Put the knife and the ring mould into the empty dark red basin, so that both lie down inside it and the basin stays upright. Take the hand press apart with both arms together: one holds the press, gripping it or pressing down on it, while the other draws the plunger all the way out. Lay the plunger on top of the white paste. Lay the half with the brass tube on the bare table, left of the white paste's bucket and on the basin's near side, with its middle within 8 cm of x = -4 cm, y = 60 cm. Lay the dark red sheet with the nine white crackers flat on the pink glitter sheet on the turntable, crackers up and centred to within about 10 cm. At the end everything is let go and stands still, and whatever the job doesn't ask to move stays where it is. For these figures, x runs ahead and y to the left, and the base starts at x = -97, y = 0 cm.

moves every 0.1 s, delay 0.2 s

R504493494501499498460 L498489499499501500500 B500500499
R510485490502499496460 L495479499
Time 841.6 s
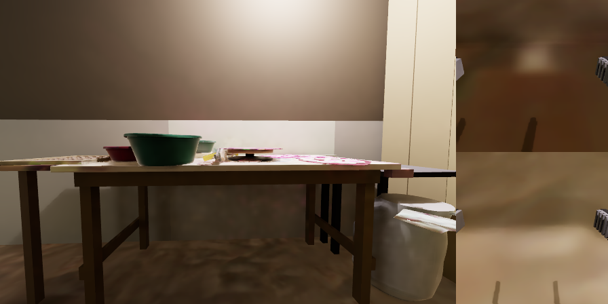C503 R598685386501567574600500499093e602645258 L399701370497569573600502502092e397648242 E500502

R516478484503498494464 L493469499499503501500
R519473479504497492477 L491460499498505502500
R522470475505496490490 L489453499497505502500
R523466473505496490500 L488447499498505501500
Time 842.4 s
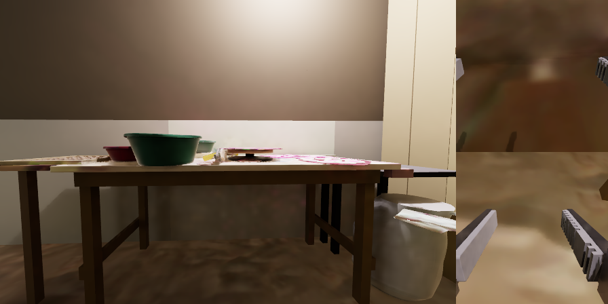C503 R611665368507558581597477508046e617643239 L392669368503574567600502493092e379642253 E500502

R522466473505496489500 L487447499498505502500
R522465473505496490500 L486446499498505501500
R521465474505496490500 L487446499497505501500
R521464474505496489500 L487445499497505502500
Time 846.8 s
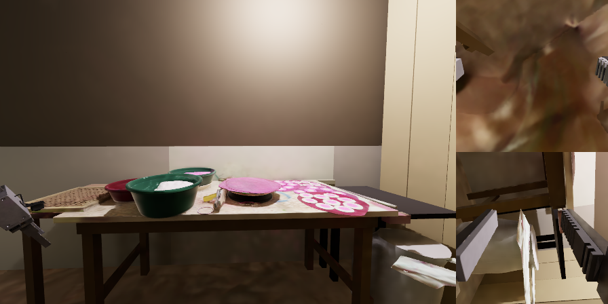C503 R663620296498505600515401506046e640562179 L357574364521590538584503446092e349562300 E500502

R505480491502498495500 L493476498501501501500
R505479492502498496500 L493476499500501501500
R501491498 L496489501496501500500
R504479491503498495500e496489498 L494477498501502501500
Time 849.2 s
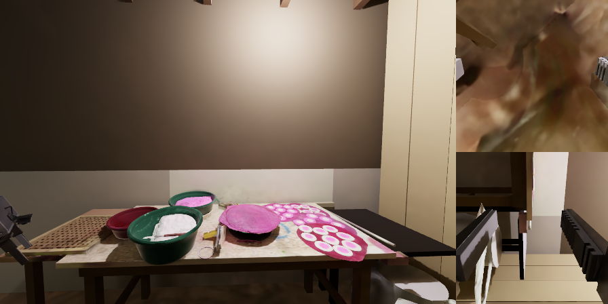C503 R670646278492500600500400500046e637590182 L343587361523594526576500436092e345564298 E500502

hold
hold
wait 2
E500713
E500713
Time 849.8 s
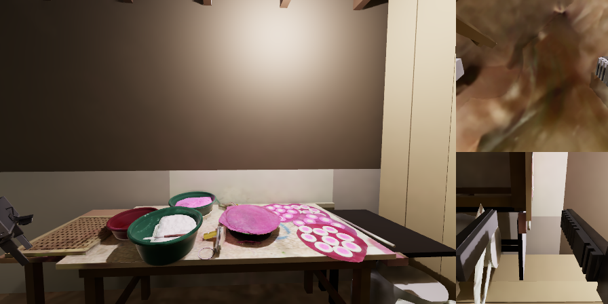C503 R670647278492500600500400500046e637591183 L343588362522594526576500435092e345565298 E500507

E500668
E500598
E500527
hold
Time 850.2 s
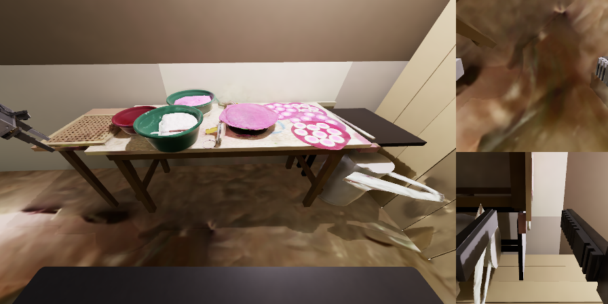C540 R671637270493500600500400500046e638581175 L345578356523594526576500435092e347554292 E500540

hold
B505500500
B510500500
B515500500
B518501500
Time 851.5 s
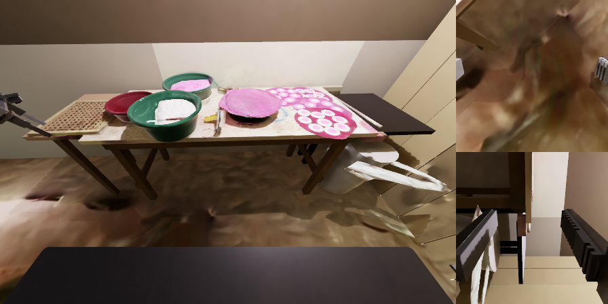C545 R670636265492500600500400500046e637580169 L344577350523594526576500435092e346553286 E500545

B518502501
B518502501
B518502501
B518501501
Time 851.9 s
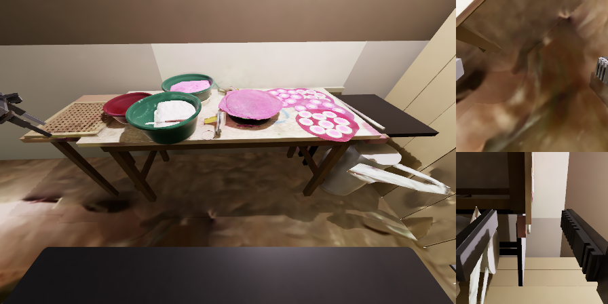C545 R671631269492500600500400500046e639575174 L345572353522594526576500435092e347549290 E500545

B518501501
B518501501
B518501501
B518501501
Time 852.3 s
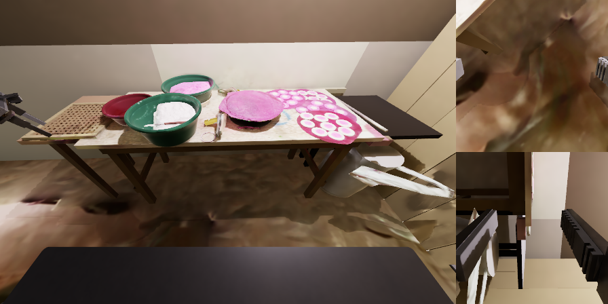C545 R675636267492500600500400500046e642580171 L349577352523594526576500435092e351553288 E500545

B518501500
B518501500
B518502501
B518502501
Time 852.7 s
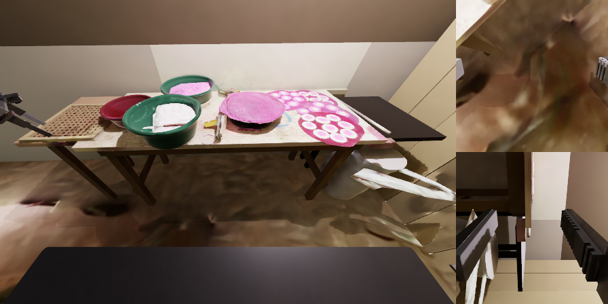C546 R668637267493500600500400500046e635581172 L342578353523594526576500435092e344555289 E500545

B518502501
B518501501
B518501500
B518501501
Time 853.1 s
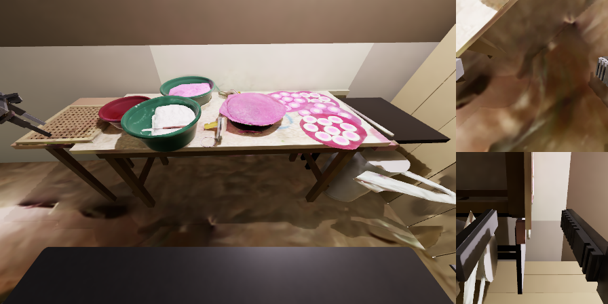C545 R671636270491500600500400500046e639581174 L344577352522594526577500436092e346554288 E500545

B518501501
B518501501
B518501501
B518502501
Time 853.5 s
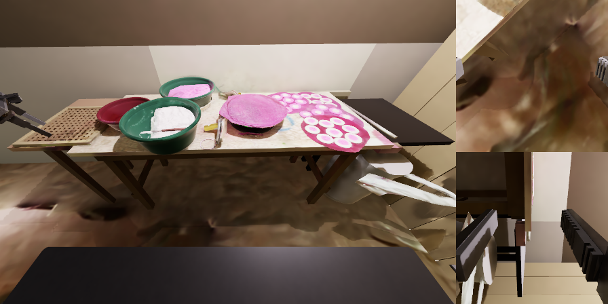C545 R668635272492500600500400500046e635579177 L342576356522594526576500435092e344552293 E500545

B518502501
B518502500
B518501500
B518501501
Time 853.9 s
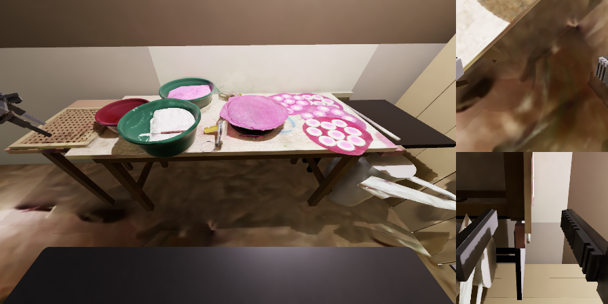C545 R673635270491500600500400500046e641580174 L346576352522594526577500436092e348553289 E500545

B518501501
B518501501
B519501501
B519501501
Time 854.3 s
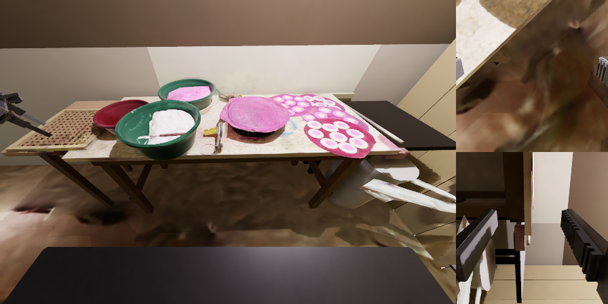C546 R673635275491500600500400500046e641579179 L346576357522594526577500436092e348553293 E500545

B519501501
B518502501
B518502500
B518502500
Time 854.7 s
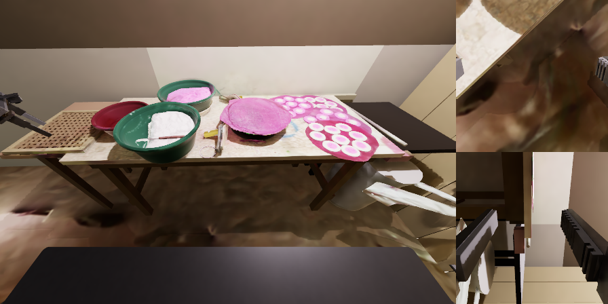C545 R672636271492500600500400500046e640580175 L345577353522594526576500436092e348554289 E500545

B518501501
B518501501
B518501501
B518501501
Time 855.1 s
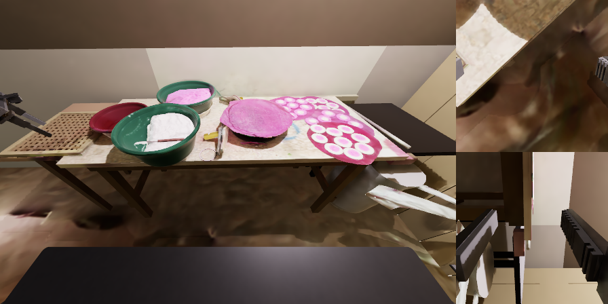C546 R667639268492500600500400500046e634584172 L341580352522594526576500435092e343557288 E500545

B518501501
B518501501
B518502501
B518502500
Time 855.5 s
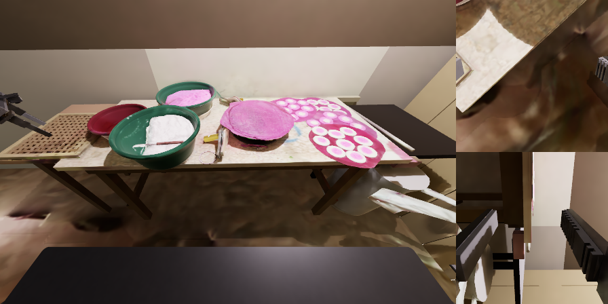C546 R670635267493500600500400500046e636579171 L344576354523594526576500434092e346553290 E500545

B518502500
B518501501
B518501501
B518501501
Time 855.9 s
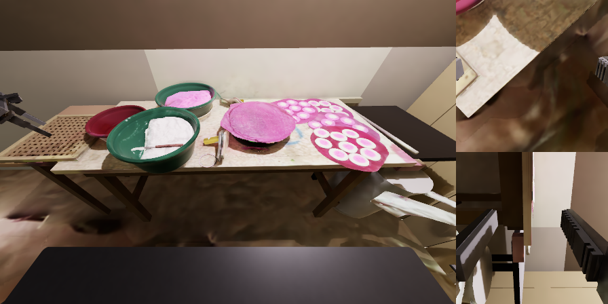C545 R671633268492500600500400500046e638578173 L345574353523594526576500435092e347551289 E500545

B518501501
B518501501
B518501501
B518501500
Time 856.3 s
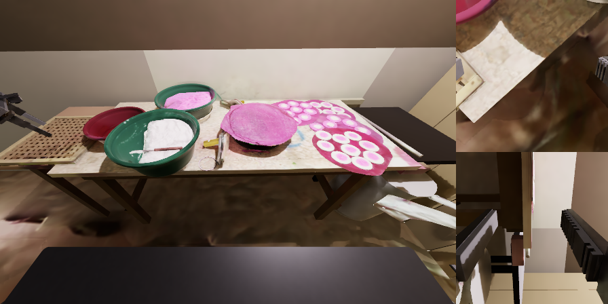C546 R672637267492500600500400500046e640582171 L346579350522594526576500435092e348555286 E500545

B518502500
B518502501
B518502501
B518501501
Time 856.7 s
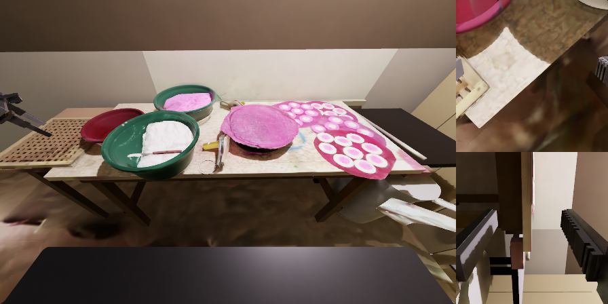C545 R672635270492500600500400500046e639579175 L346576355523594526576500435092e348553291 E500545

B518501501
B518501500
B518501501
B518501501
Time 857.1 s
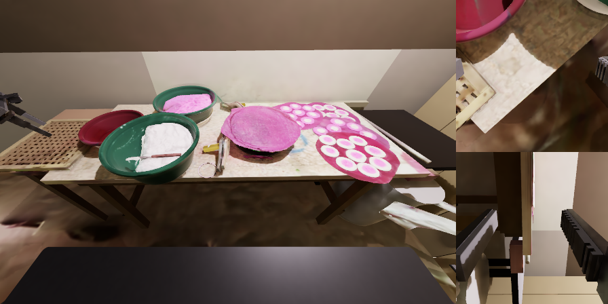C545 R669634269493500600500400500046e636579173 L344575355523594526576500435092e345552291 E500545

B518501501
B518502501
B518502500
B518502501
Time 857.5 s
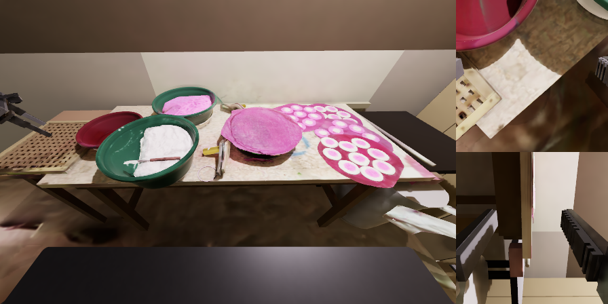C545 R670635271492500600500400500046e637579175 L344576355522594526576500435092e345553291 E500545

B518501501
B518501501
B518501501
B518501501
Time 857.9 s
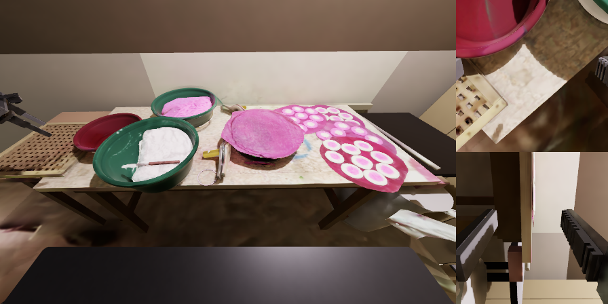C546 R669634268493500600500400500046e636579172 L344575355523594526575500434092e345552291 E500545

B518501501
B519501501
B519501501
B519502500
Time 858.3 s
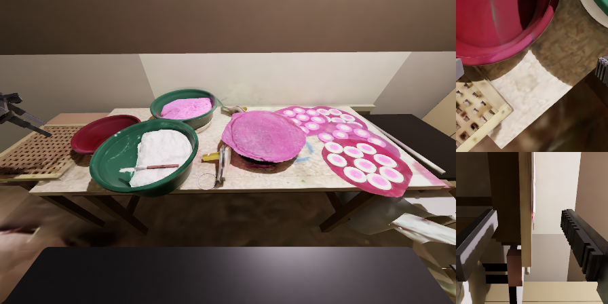C545 R671635271492500600500400500046e638579176 L344576355522594526576500435092e346552291 E500545

B518502500
B518502501
B518501501
B518501501
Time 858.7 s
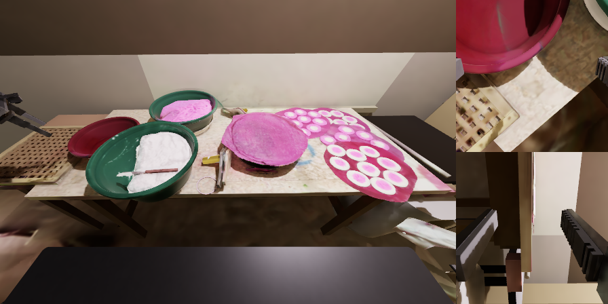C545 R673630272492500600500400500046e641574176 L347571354522594526576500436092e349548291 E500545

B518501501
B518501501
B518501500
B518501501
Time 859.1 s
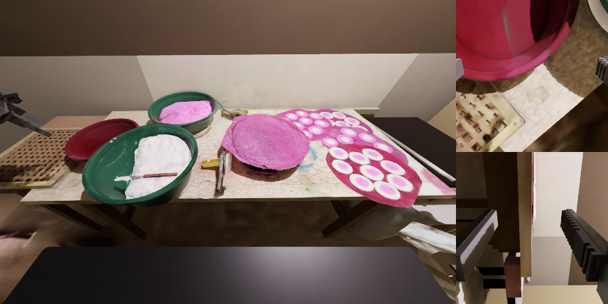C545 R673633269492500600500400500046e640577174 L347574355523594526576500435092e349551291 E500545

B518502501
B518502500
B518502501
B518501501
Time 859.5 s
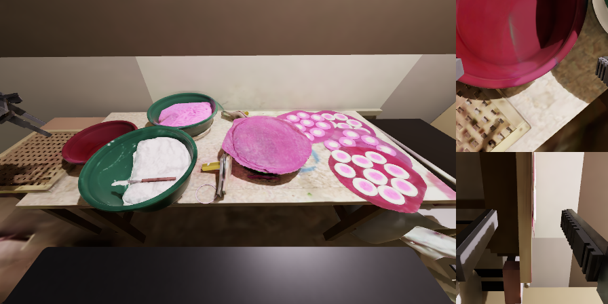C545 R671637268493500600500400500046e637581173 L346578355523594526575500434092e347554292 E500545

B518501501
B518501501
B518501501
B518501501
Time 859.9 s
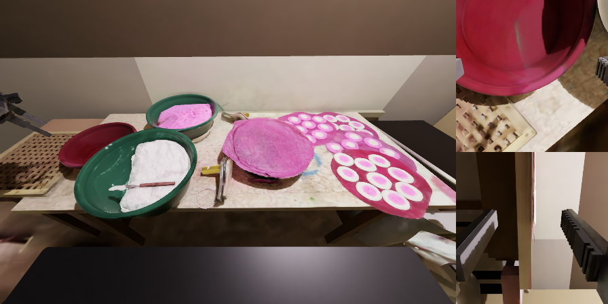C545 R669633269492500600500400500046e637578173 L343575353522594526576500435092e345551290 E500545

B518501500
B518501501
B518502501
B518502501
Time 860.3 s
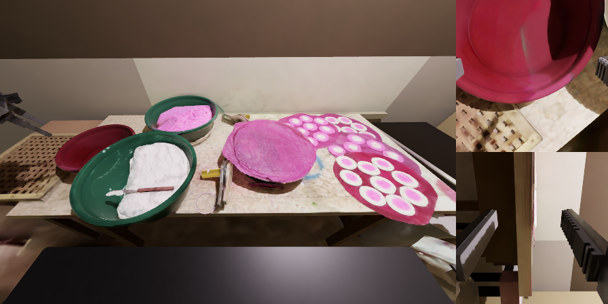C545 R673639272492500600500400500046e640583176 L347580356522594526576500435092e348556292 E500545

B518502501
B518501501
B518501501
B518501500
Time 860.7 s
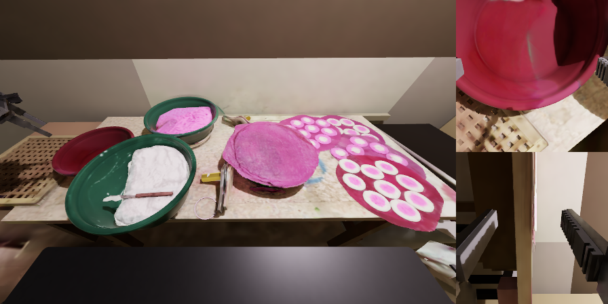C546 R673635267493500600500400500046e639580172 L348577356523594526575500434092e349553292 E500545

B518501500
B518501501
B518501501
B513501501
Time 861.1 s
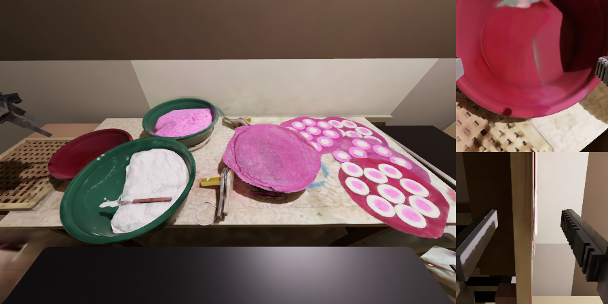C546 R670634266492500600500400500046e638578170 L344575349522594526576500435092e346552285 E500545

B508501500
hold
hold
hold
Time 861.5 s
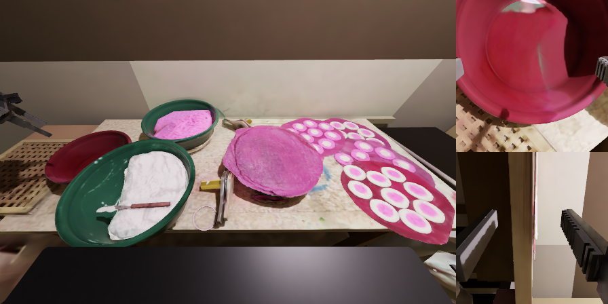C545 R671636269492500600500400500046e638581173 L345578354523594526576500435092e347554290 E500545

hold
R496500520500497500500e507501506
R489499556500493500500e519506518
R487496561500493500500e520506520
R493496530500496500500e510502510
R498498506
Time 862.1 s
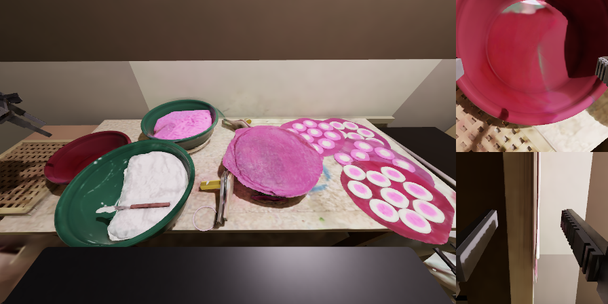C545 R668636283486500599500400499046e642582177 L345578354523594526576500435092e347554290 E500545

hold
hold
hold
R500500500500500500460
R500500500500500500460
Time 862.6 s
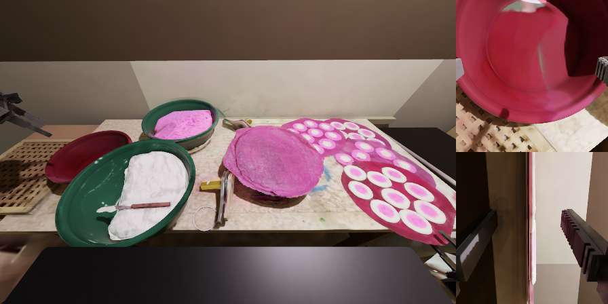C545 R667635288484499599500400499046e644583179 L345578354523594526576500435092e347554290 E500545

R500500500500500500465
R500500500500500500479
R500500500500500500492
hold
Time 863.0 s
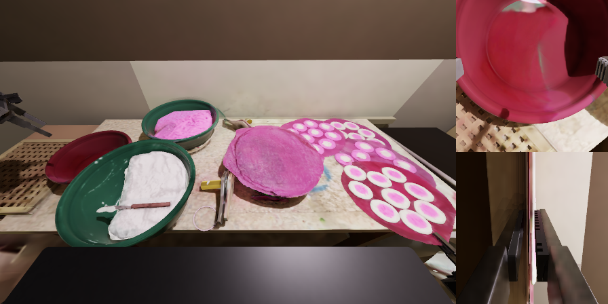C545 R667635288484500599500400500006e644583179 L345578354523594526576500435092e347554290 E500545

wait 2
R500487500
R500476500
R499473499
R497472500
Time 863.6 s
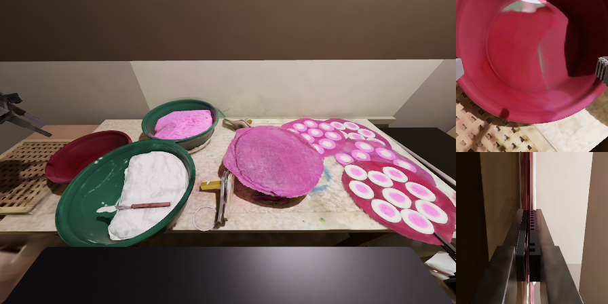C545 R667632288484500599500400500003e645580178 L345578354523594526576500435092e347554290 E500545

R487473504500498500498
R478473507500496500498
R471474509499495500498
R467475511499495500498
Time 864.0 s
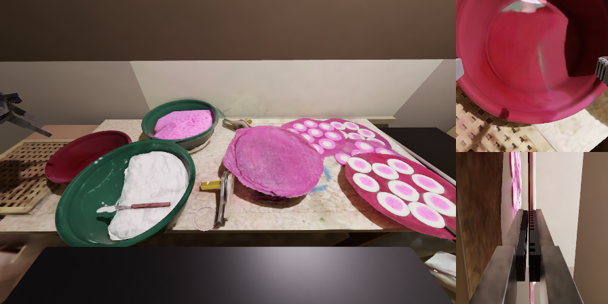C545 R663620289482500598500400500003e645570176 L345578354523594526576500435092e347554290 E500545

R465475512500495500498
R465476511500495500498
R465476512500494500498
R466476512500494500498
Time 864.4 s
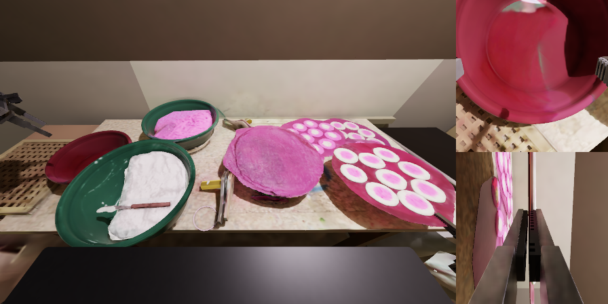C545 R648609294474500597500400500003e645560174 L345578354523594526576500435092e347554290 E500545

R465475512500494500498
R465476512500494500498
R465476512500495500498
R465475511500495500498
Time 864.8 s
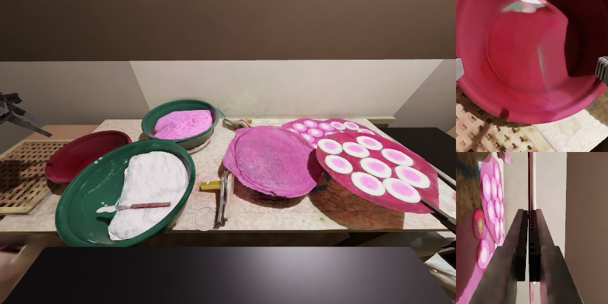C545 R633599300466500594500400500003e645552175 L345578354523594526576500435092e347554290 E500545

R481486506500497500498
R496497501
hold
hold
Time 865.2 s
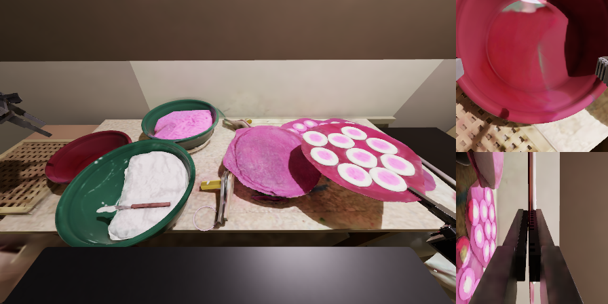C545 R622591303460501592499400500003e646547176 L345578354523594526576500435092e347554290 E500545

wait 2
R498501501e502502501
R493505504500499502498e504510502
R485509507500498504498e506521503
R477513510500497505498e508529505
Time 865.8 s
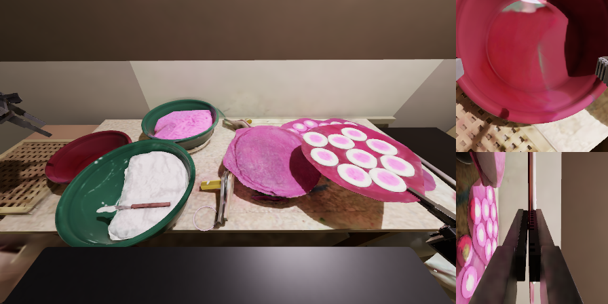C545 R622592304461501592500400501003e646549176 L345578354523594526576500435092e347554290 E500545

R469515513500496505498e510535508
R462515515501495504498e511538513
R457515516501494503498e512539517
R455513516501492502498e512539521
